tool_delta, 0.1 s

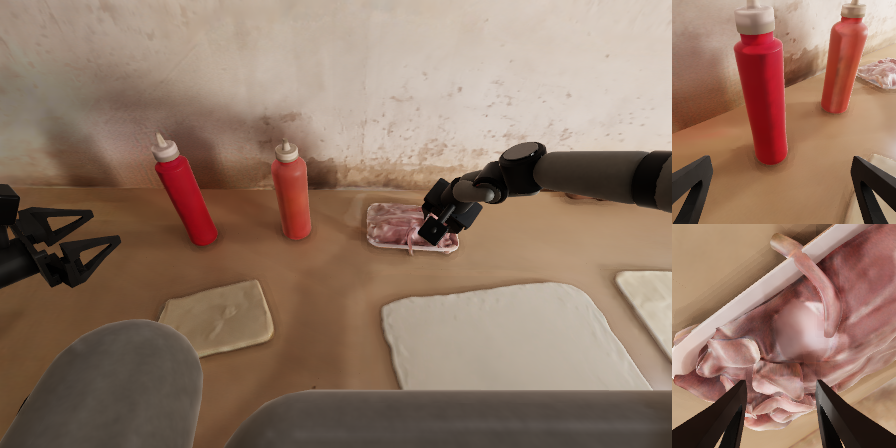R 220 524 513, -13 95 29, -77 -29 57, 44. L -384 389 367, 60 21 77, 78 1 -62, 89. Base. Camera 573, 0 72 70, 100 0 0

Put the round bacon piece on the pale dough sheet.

R499499503500499499501 L500500500500500500499 B500500500
